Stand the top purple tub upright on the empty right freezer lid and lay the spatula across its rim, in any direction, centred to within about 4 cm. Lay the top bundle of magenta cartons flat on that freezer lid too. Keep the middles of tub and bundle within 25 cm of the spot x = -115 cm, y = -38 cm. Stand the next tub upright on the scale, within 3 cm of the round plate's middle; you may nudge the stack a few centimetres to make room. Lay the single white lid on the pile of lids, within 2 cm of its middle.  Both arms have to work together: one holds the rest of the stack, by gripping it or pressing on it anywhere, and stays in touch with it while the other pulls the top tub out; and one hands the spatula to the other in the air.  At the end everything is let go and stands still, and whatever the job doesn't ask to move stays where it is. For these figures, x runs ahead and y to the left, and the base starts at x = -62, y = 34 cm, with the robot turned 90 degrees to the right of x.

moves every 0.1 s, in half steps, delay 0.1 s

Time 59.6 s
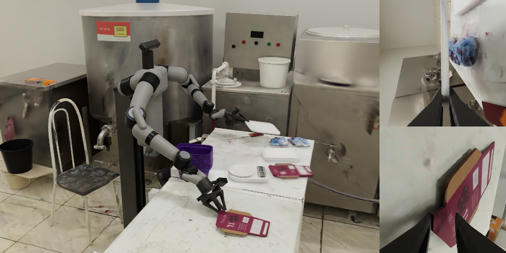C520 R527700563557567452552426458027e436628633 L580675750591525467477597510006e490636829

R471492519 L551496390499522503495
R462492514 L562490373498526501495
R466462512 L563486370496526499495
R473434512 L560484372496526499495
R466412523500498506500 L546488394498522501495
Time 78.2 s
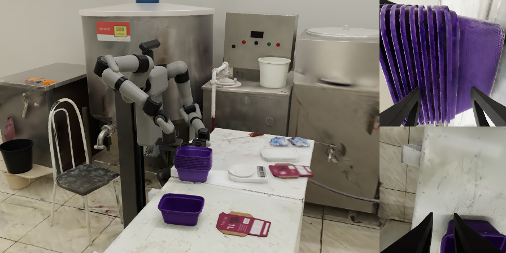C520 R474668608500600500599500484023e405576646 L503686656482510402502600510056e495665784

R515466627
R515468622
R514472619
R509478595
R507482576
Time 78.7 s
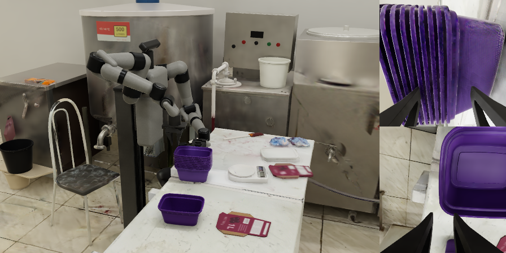C520 R479661639501600499599499484023e397572652 L503686656482510402502600510056e495665784

R500490536
R498496511
R495498504
R494498502
R494500502
R495500504
R497498503
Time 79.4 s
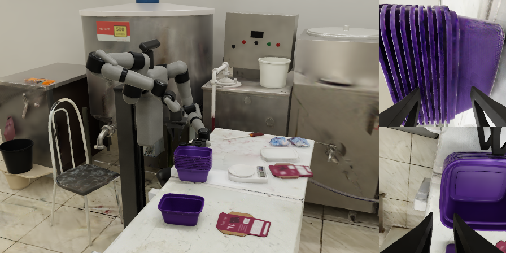C520 R480660645501600499599499484023e396572653 L503686656482510402502600510056e495665784

hold
hold
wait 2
R499524496 L498504501
R497550492500502500500 L498508501
R497556491 L498508501
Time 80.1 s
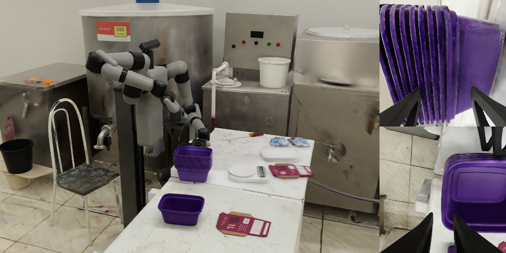C520 R479662646501600500598499482023e396573653 L503686656482510402502600510056e495665784

R500548489 L498506501
R504534492 L500506500
R503528497 L498506501
R503516497 L498506501e488510496
R504506494 L498506501e488510496
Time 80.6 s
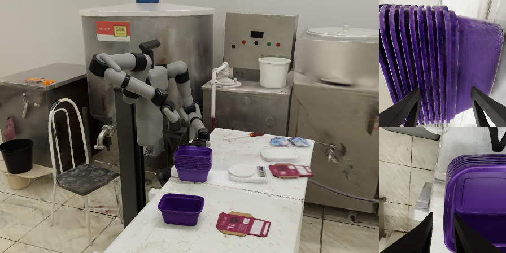C520 R478671645500600501598500481023e400574650 L503686656482509402502600509056e495665784

R502502493 L497506499
R502502495 L497506497
R502502495498500501477 L497506499
R501502497498502501477 L497506499
R501500497500500500491 L497506499
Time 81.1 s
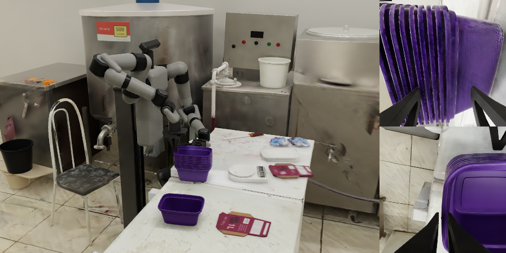C520 R479672645501600500598499481008e401575649 L503687656481509402502600509057e494666784

L497506499
L497506499
L497506499
L497506499
L497506499
L498506501
L498506501
L497506499
L498506501
L498506501
L497506499
L497506499
L498506501
L498506501
L498506501
L498506501
R500482500 L498506501
R500464500 L498506501
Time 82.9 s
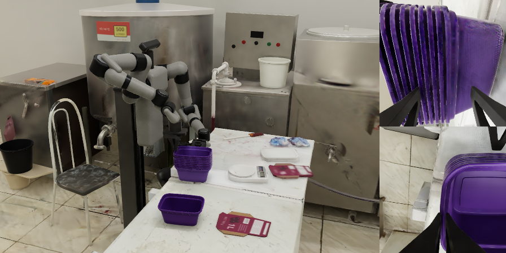C520 R479672645500600500598500482005e401575649 L503686656481509402502600509057e494666784

R501446502 L498506501
R502438499 L498506501
R504424501 L498506501
R506410504 L498506501
R508412505 L498506501
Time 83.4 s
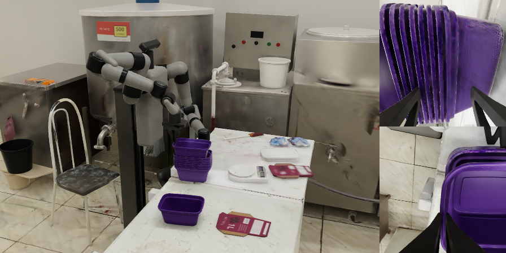C520 R478659643498600500598502480005e396572653 L503687656481509402502600509057e494666784

R505426509 L498506501
R503458509e483506511 L498506501
R505482509e489510504 L498506501
R508490505 L498506501
R513486506496496495496 L498506501
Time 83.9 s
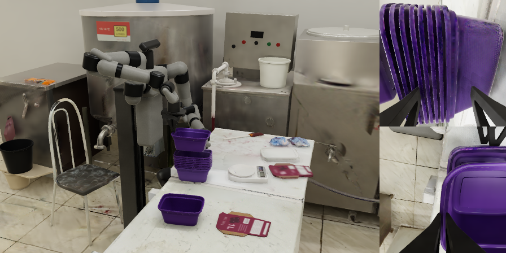C520 R477648644499600501598501480005e391572657 L503687656481509402502600509057e494666784

R507492506 L498506501
R506494504 L498506501
R505496502 L498506501
R503496503 L498506501
R503498503 L498506501
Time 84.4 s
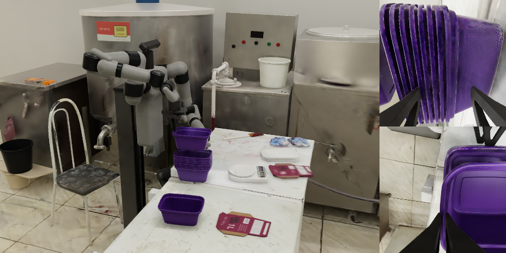C520 R478647644500600500598500480005e391572657 L503687656481509402502600509057e494666784

L498506501
L498506501
L498506501
L498506501
R535496502 L499498503
R569496502 L499492504
R607496507 L503490525
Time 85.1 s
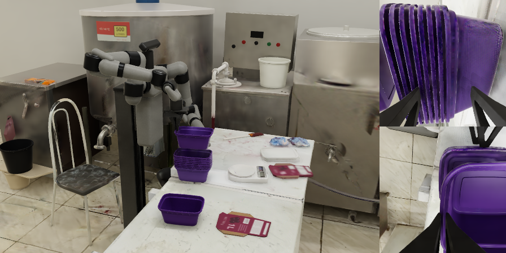C520 R483646644501600498598499481005e395572655 L503687656481510402502599510057e494666785

R619504510 L508488544
R626508513 L517486558503500501483
R625514515504498505496 L526476559503500503483
R614544515504500505496 L551472573518496504493
R604570515 L569466588528494507500
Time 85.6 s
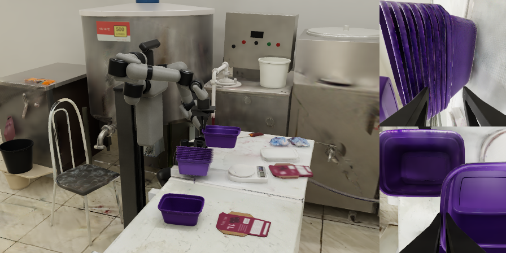C520 R514646645502600498598498480005e423577642 L506689670482519403500598519039e495661796

R583598512 L582460595532492505500
R571608508 L583472597534492505500
R556592507 L577476597536492504500
R543578506 L579474597536492504500
R524558502 L580470594534494505500
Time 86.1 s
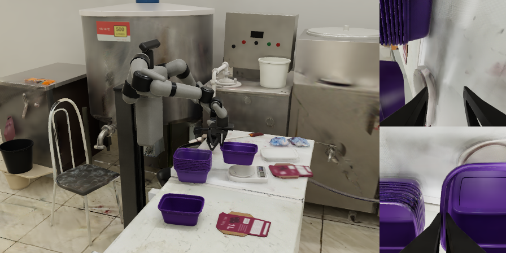C520 R532669647500600499598500481005e446590638 L526689696488552415491584553040e502640814

R510548498 L577470593534494505500
R499538498 L579474592534492505500
R499532496 L578474590534492506500
R497520497 L579476588534492506500
R497510497 L579476586534492505500
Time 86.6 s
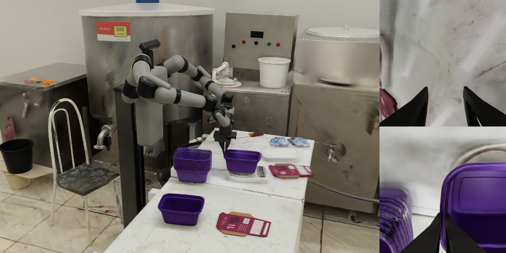C520 R535678647501600499598499481005e450596638 L546690725488579440481558580040e505621820

R496504495 L578478584532494505500
R496502495 L577482582532494505500
R496502495500500500520 L577486576531492503500
R496502495500500500520 L572488563529496504500
R497502497500500500516 L571492559527496505500
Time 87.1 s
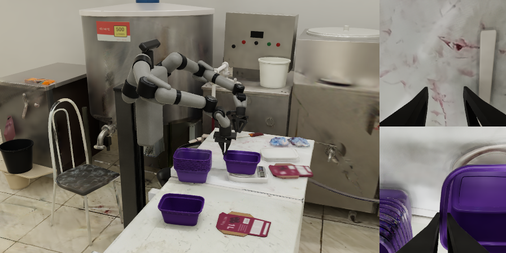C520 R535678647501600499598499481015e451596638 L566692756487596474471521593040e509614818

L569492553525496505500
L554492531518498504500
L545492513513500500500
L525490487
L512486470493504498500
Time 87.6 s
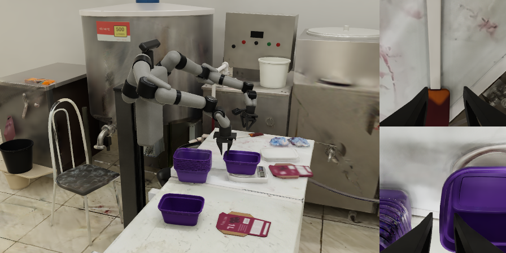C520 R535678647501600499598499481024e451596638 L579694775482598498465496593040e515616809

L506486464490504497500e508490486
L508484463492504496500
L508482465492504496500
L507486467490502497500
L504492475493502498500
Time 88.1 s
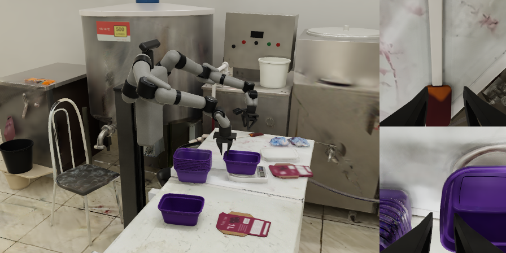C520 R535678647501600499598499481024e451596638 L580693773483598498466496594040e516616807

L503492484
L502494489
L500496494
L499498496
hold
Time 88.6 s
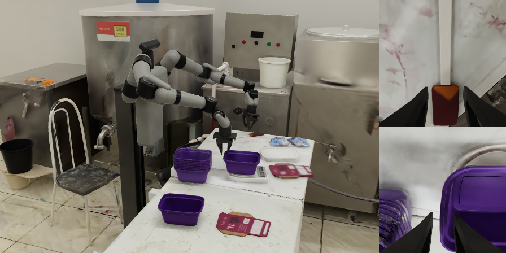C520 R535678647501600499598499481024e451596638 L581692771484599495466499594040e516616807

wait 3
R501468502 L497526499
R501436502 L496552500
R502414510516504496527 L490560502
R504410522530506489527 L487552505
R493434528542508487515 L497534503
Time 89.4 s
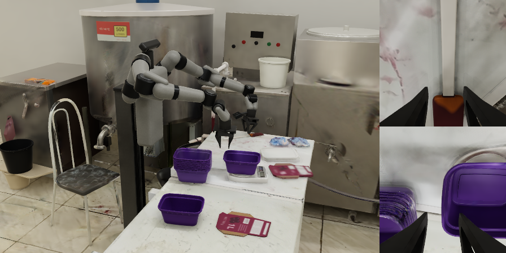C520 R535668649503600507598499480042e447592638 L580699770484599495467499594040e517619805

R487456535550508486500 L501524504
R486468537553508487500 L500514500
R485468535553508489500 L497512503
R490462538553508487500 L498508505503498501483
R490460538552510485500 L498506505502498499483
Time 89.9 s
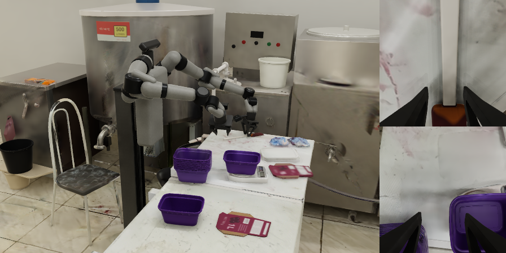C520 R533656658516586549596498473050e437591635 L580702770484599495467500594035e517622804

R490462536550508486500 L497504503502500499492
R490464531548508486500 L499504503
R494470525539506490500 L499508509
R495476521530504493500 L498508505
R499484513516502496500 L498508505
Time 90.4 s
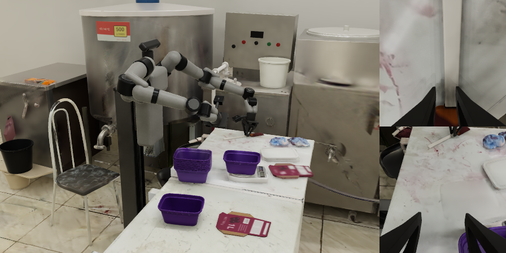C520 R531648666528557577594499466050e430592634 L580703769484599495467500594022e517622804

R500492506 L498506505
R501494502 L496506506501498502478
R501494504 L496506506501500502478
R501494504 L495506504501500502491
R501496502 L496506501
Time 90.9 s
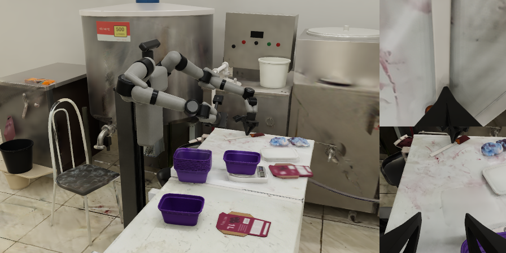C520 R530647667529554579594500465050e430593634 L581703770485599495466500594000e517622804

R501496502 L498504501
L496504500
L496502500
L496504500
L496504501
L496502501
L497502499
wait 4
L497482499500500500540
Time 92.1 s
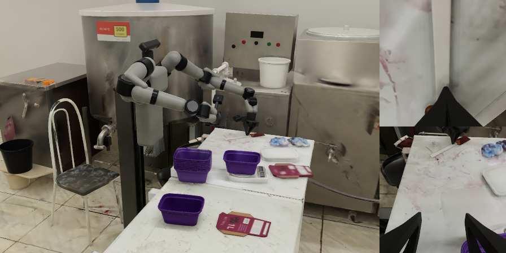C520 R531647668529553579594500466050e430593634 L581703770485599494466500594000e517622804

L497462499500500500540
L501436504500500500531
L519408510500496496510
L529418504499496492500
L527446498499498492500
